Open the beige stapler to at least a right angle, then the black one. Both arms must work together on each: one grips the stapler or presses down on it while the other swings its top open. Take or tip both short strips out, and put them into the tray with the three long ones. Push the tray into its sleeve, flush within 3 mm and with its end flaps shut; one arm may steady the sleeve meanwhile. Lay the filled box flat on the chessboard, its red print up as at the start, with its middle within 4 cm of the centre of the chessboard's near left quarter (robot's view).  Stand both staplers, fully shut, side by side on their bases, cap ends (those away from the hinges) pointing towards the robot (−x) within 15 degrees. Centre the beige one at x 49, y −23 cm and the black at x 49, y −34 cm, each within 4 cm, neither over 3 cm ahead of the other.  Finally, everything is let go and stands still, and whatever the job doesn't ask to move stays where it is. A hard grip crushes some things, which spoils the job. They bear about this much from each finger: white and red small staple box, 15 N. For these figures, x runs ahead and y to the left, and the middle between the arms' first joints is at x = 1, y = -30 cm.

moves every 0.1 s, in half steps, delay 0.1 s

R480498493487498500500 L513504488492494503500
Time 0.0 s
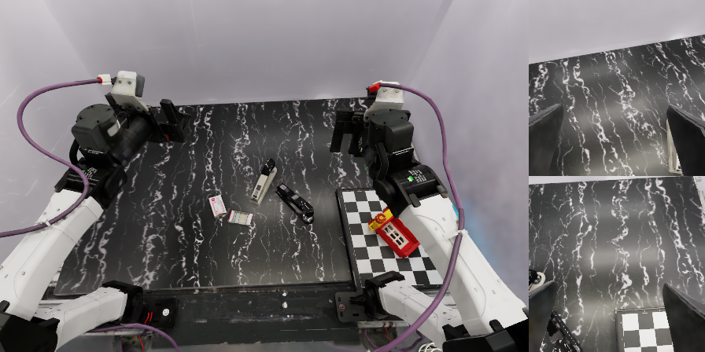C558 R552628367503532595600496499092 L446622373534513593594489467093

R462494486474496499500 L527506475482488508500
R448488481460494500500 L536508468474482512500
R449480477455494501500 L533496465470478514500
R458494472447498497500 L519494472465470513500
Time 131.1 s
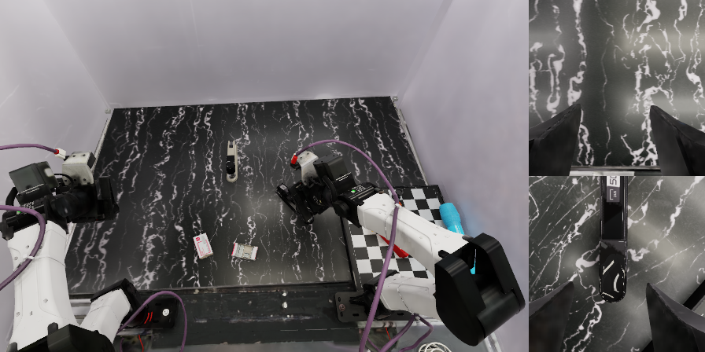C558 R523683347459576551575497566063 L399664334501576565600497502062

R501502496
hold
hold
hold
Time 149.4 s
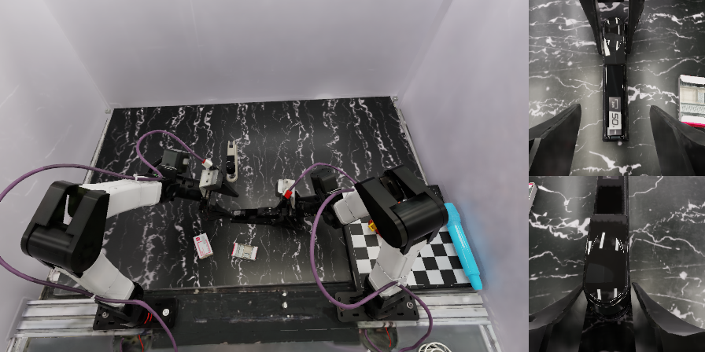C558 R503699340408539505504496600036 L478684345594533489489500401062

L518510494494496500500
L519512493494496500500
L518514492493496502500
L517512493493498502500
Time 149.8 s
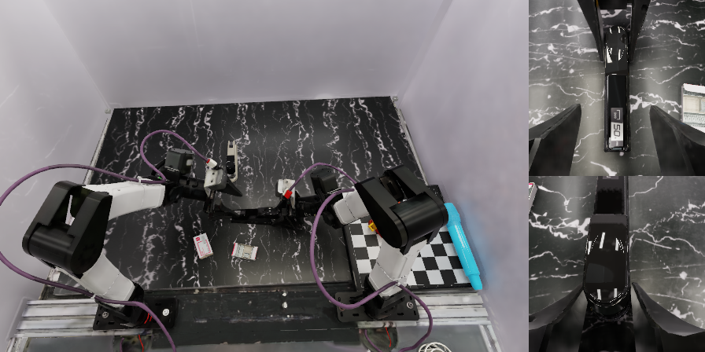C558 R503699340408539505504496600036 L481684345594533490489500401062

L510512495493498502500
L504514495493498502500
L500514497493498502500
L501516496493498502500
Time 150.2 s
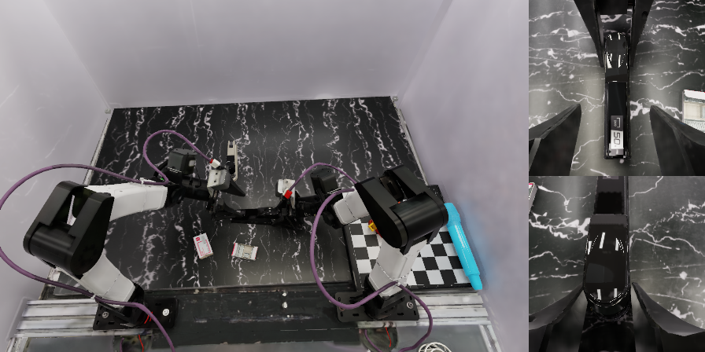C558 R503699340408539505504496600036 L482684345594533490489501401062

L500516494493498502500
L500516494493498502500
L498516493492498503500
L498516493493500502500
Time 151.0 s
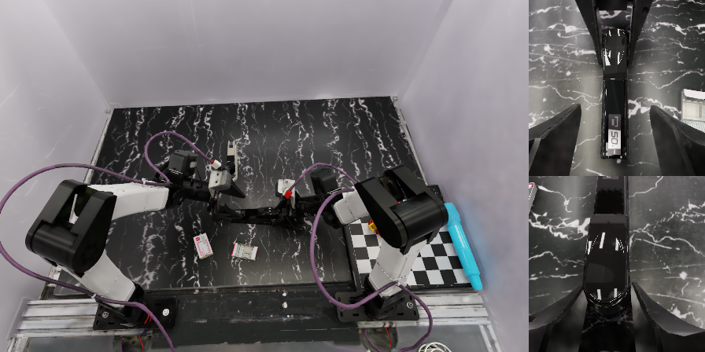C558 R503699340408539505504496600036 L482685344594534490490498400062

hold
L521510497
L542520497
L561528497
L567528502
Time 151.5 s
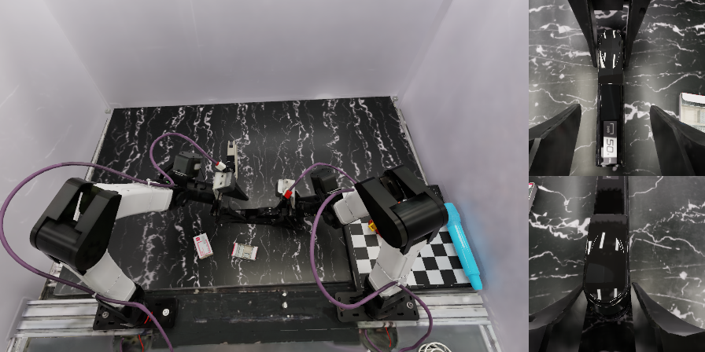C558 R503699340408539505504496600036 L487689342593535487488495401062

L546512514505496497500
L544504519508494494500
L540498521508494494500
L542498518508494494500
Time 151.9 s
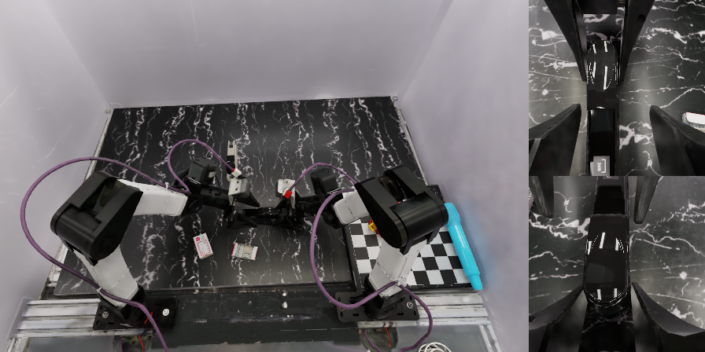C558 R503699340408539505504496600036 L494693341593535487489494401062

L534494516508496494500
L531488519510496495500
L529484522511496494500
L530486520510498495500
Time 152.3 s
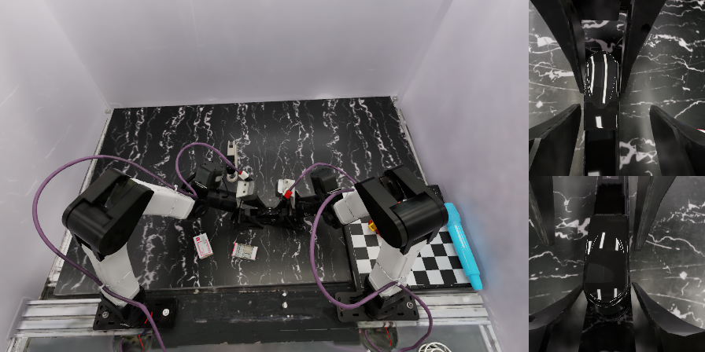C558 R503699340408539505504496600036 L497696340593536487489493401062

L527484521510498495500
L527480523511498494500
L529474525512496492500
L532474525512498492500
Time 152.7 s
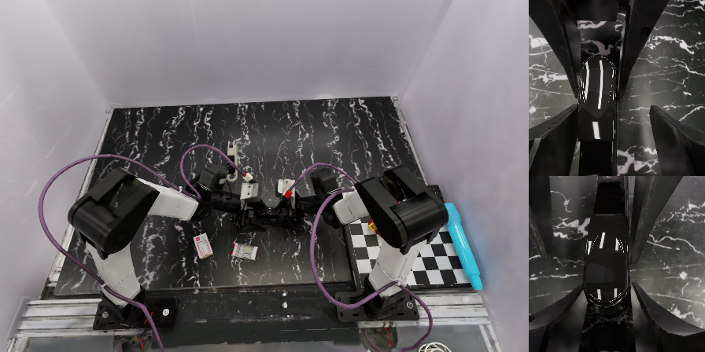C558 R503699340408539505504496600036 L499697340592537487489493401062

L532474525511498494500
L526474525509498492500
L520474525509498492500
L516476524509498492492
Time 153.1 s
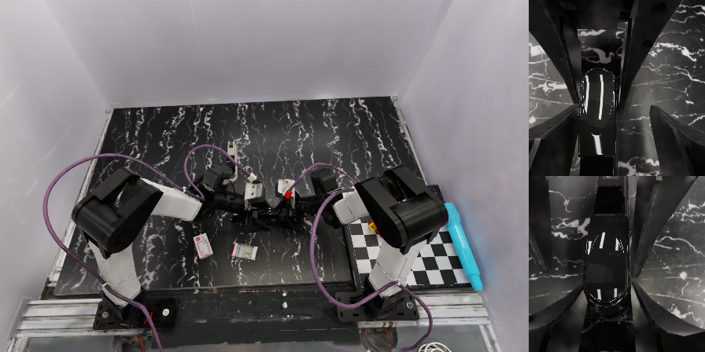C558 R503699340408539505504496600036 L501697340592536487489493401062

L514476523511498494492
L513474525511498494485
L514474523512498492485
L513476522511498494485
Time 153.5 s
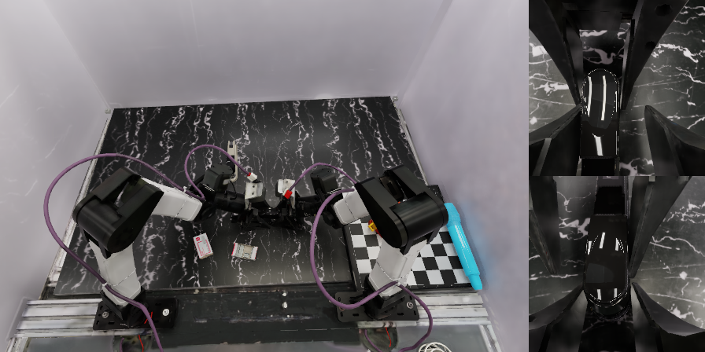C558 R503699340408539505504496600036 L502696341593536488490494401045

L508482515508500494485
L505490507503500497485
L502496501501500498485
L500500500500500500486
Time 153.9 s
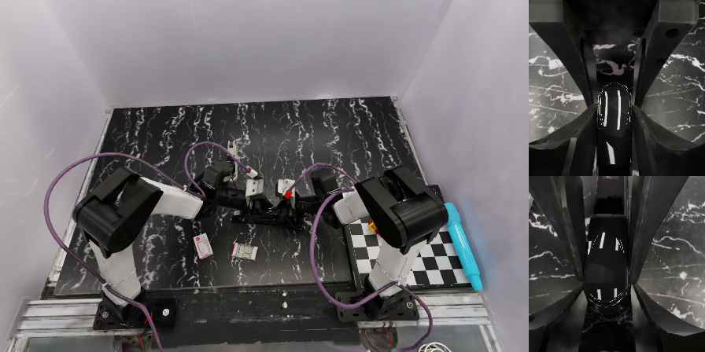C558 R503699340408539505504496600036 L503694343593534490490498401029

L500500500500500500487
L500500500500500500492
L500500500500500500492
L500500500500500500492
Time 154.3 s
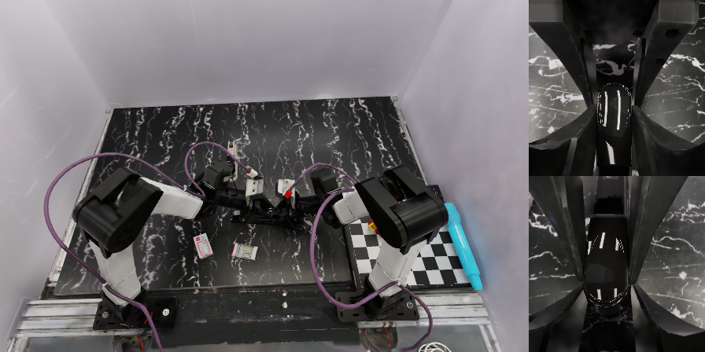C558 R503699340408539505504496600036 L503694343593534490490498401029

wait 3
L497488500
L494476500
L489460501500500503490
L483446501
L472426502500500506490
L462412504
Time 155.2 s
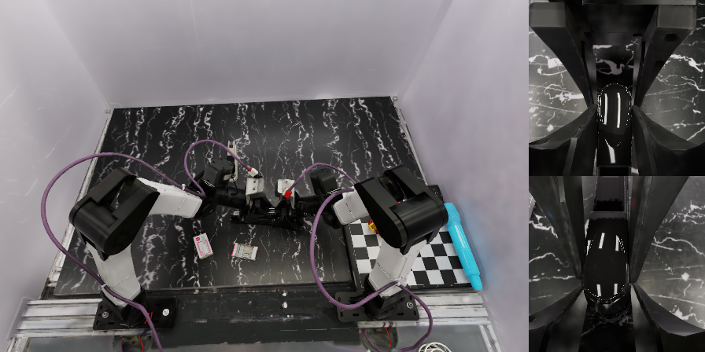C558 R502699339408538504503497600036 L503691342593536489490496401029

R502502504 L449408504503502505490
R503502503 L439412503503502505490
R503504500 L426422503502502507490
R503504500 L419432502503502508490
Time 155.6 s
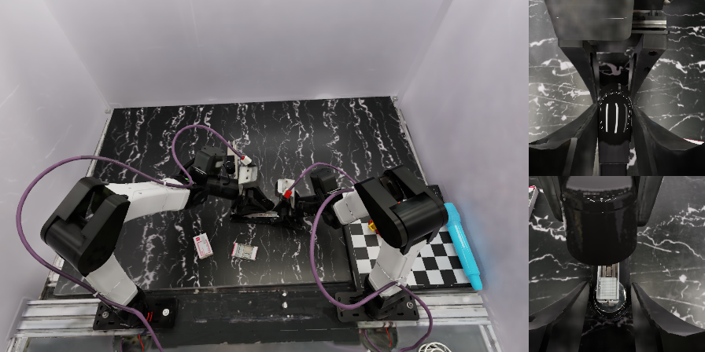C558 R502699340408538505503496600036 L497679343592538489490496401029

R503504497 L411444502503502508490
R501502496 L406454501502502510490
R501502496 L402466500502500510490
R498500496 L398474502502500513490
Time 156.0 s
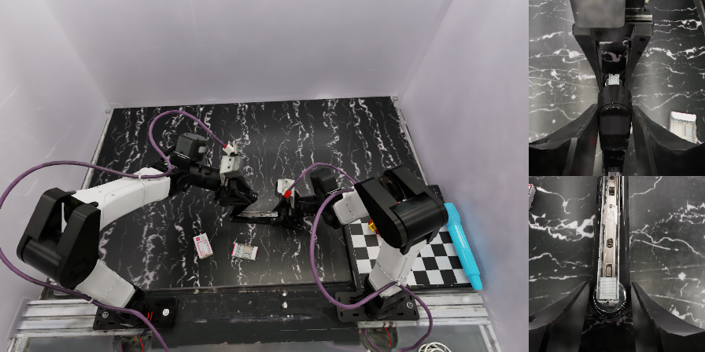C558 R503699340408539505504496600036 L486671344591539488488496401029

L394486501502498513490
L391496501501498514490
L389510500501496514490
L391520498503498515490
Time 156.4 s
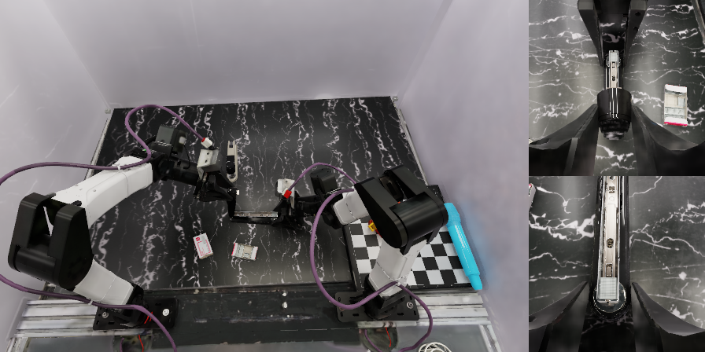C558 R503699340408539505504496600036 L473668346591541488489496401028

L395534497504498517490
L400544496503502515490
L407556494503502515490
L410566494501504517490
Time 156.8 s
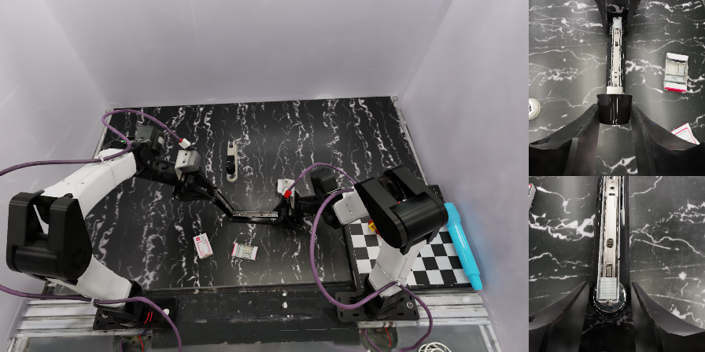C558 R503699340408539505504496600036 L460670347590543491491496400028

L417576492501504517490
L421586493501506520490
L430598492501506520490
L437608491503508521490
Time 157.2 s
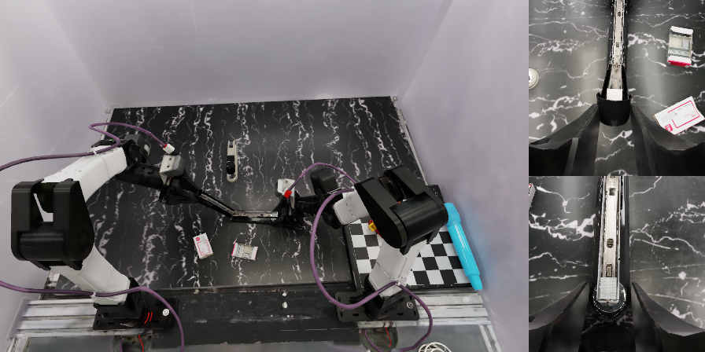C558 R503699340408539506504496600036 L450677348589544493494496400028

L448608487503508521490
L462604483503510518490
L476592482501510514490
L487580481499508510490
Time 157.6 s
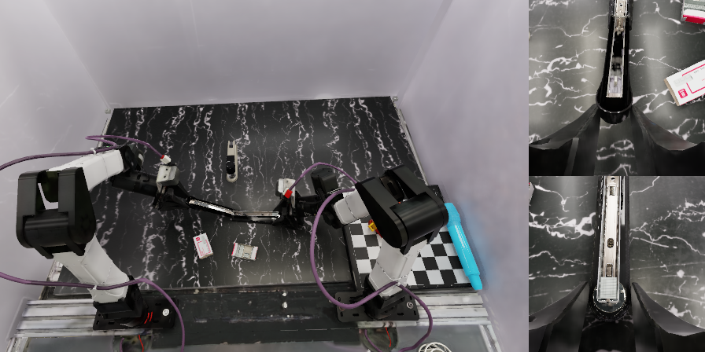C558 R503699340408539506505496600036 L442689349585553493493497400028

R498500496 L497556482499508504490
L504536480499506502490
L509518481497506497540
L510512479498506496540
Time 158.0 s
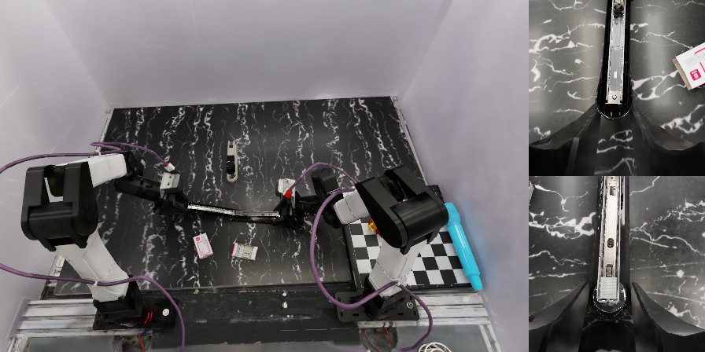C558 R503699340408539506504495600036 L441695349582556493492498400032

L510508479497506495537
L508506472491504495507
L508506470488502495500
L508502472488500495500
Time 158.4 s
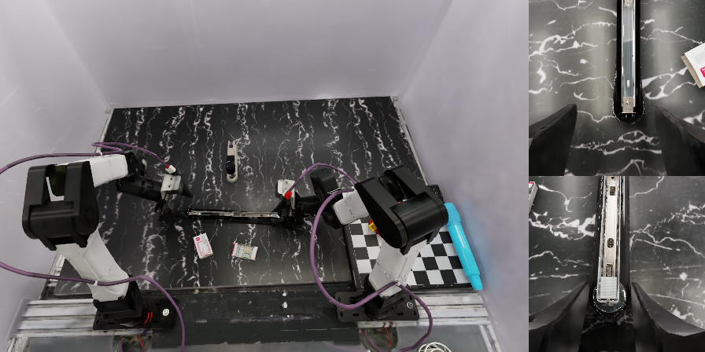C558 R503699340408539505503495600036 L441697349582556492490501400070

L505498478491500495500
L505494488494500495500
L524484494497500497509
L544474498498498496509
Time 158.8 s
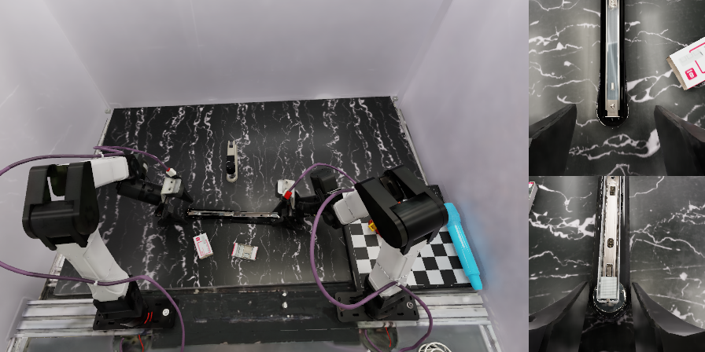C558 R503699340408539504503495600036 L442697346583555489489497401072

L568474498501498496510
L581472504504496495500
L588478515507492492500
L593484524508490491500
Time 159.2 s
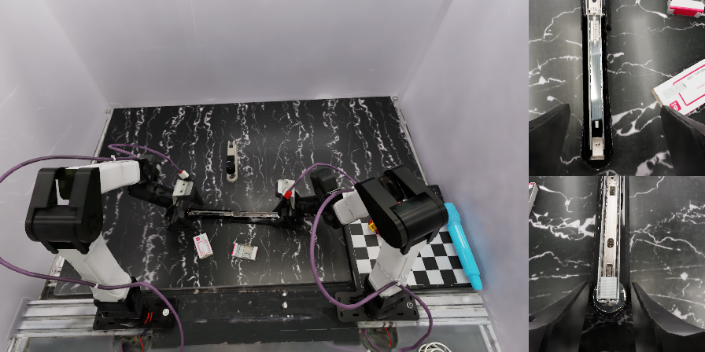C558 R503699340408539504503496600036 L453696342583554484485493401081

L567488529508488491500
L570488532509488489500
L574482537512488489500
L568480535513490488500
